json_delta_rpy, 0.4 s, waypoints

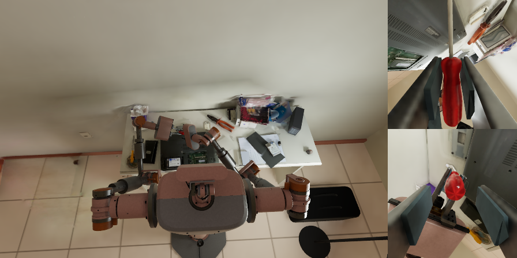R 476 77 186, 56 41 -73, -74 -17 -66, 43. L 514 100 139, 2 -85 -53, 82 -29 50, 17. Camera -156 27 1384, 48 -1 -87, -4 -100 -1

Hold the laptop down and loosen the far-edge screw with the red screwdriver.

{"right": {"position": {"x": 20.5, "y": 13.2, "z": -30.1}, "rotation": {"roll": -0.8, "pitch": 0.4, "yaw": 0.0}, "grip": 0.00}, "left": {"rotation": {"roll": 0.0, "pitch": 0.1, "yaw": 0.0}, "grip": 0.00}}
